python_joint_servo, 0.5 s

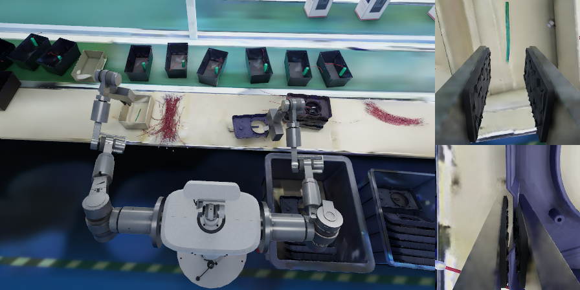R joints 158 -81 -104 -56 23 121 -90, 593 -312 49, 2 6 -100, 99 17 3, 3. L joints -151 -73 110 -66 -30 106 -2, 699 533 179, 25 -4 -97, -17 -99 0, 21. Camera -149 -14 1324, 46 1 -89, 4 -100 1
right.servo_j([2.760, -1.413, -1.820, -0.983, 0.409, 2.105, -1.569])
right.gripper.move(0.003)
left.servo_j([-2.627, -1.271, 1.916, -1.154, -0.518, 1.857, -0.036])
left.gripper.move(0.021)

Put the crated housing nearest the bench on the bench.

right.servo_j([2.789, -1.471, -1.825, -0.919, 0.319, 2.103, -1.586])
right.gripper.move(0.000)
left.servo_j([-2.637, -1.273, 1.917, -1.138, -0.520, 1.855, -0.034])
left.gripper.move(0.022)
